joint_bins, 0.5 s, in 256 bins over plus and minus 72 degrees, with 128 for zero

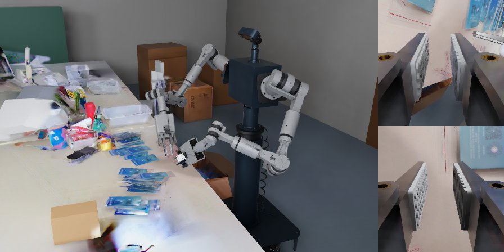R joints -44 103 80 -75 40 89 -44, 465 84 91, 4 55 -83, 100 -7 0, 21. L joints 60 71 -79 -94 -79 71 -53, 461 226 108, 16 -79 -60, 24 -56 80, 18. Camera 939 1676 838, -32 -88 -34, -94 34 0

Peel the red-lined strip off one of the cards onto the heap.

138 131 121 147 129 118 129 70 132 126 123 127 124 130 131 95
